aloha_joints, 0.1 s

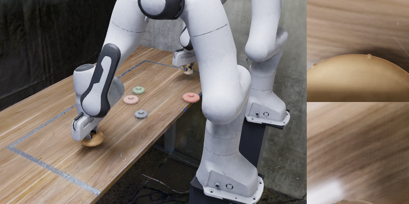R joints -11 12 -7 -151 7 163 46, 409 -388 78, 2 0 -100, -42 -91 -1, 21. L joints 5 23 3 -138 -2 161 46, 489 325 53, 1 1 -100, 16 -99 -1, 21. Camera -216 1042 757, 44 -75 -50, -86 -51 0
[0.093, 0.394, 0.052, -2.407, -0.042, 2.814, 0.803, 0.27, -0.185, 0.212, -0.125, -2.627, 0.114, 2.851, 0.811, 0.26]

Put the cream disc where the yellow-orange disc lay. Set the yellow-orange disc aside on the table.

[0.132, 0.308, 0.076, -2.488, -0.064, 2.793, 0.809, 0.21, -0.092, 0.139, -0.117, -2.679, 0.051, 2.814, 0.919, 0.21]
